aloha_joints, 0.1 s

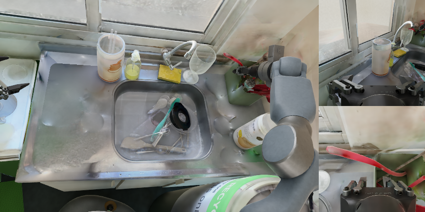R joints -127 -73 37 36 138 -36 -33, 805 -326 109, 51 15 -85, 30 -95 1, 37. L joints 148 -33 -125 -117 -76 24 41, 397 402 228, 78 -47 -41, -52 -85 -1, 103. Camera 128 53 834, 46 -10 -88, 26 -94 24
[2.584, -0.570, -2.178, -2.034, -1.335, 0.414, 0.721, 1.00, -2.222, -1.275, 0.652, 0.630, 2.403, -0.624, -0.573, 0.36]

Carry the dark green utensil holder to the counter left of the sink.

[2.583, -0.466, -2.225, -2.107, -1.372, 0.500, 0.643, 1.00, -2.253, -1.282, 0.655, 0.588, 2.405, -0.633, -0.581, 0.35]
